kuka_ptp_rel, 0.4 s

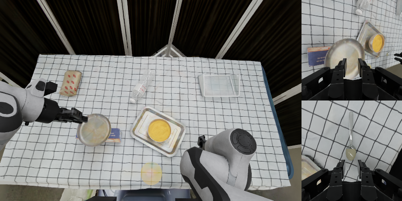R joints -28 -18 40 -173 29 156 7, 300 -234 87, 0 0 -100, -93 -37 1, 26. L joints 1 -18 17 -149 -31 120 -12, 391 265 237, 4 -54 -84, 3 -84 54, 24. Camera 226 23 843, 39 -3 -92, 3 -100 4

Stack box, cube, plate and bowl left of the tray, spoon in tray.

R: GRIP(25.6)
L: PTP_REL {A1 -2.62, A2 0.30, A3 -7.56, A4 -0.75, A5 2.16, A6 5.96, A7 -9.66}
L: GRIP(24.1)
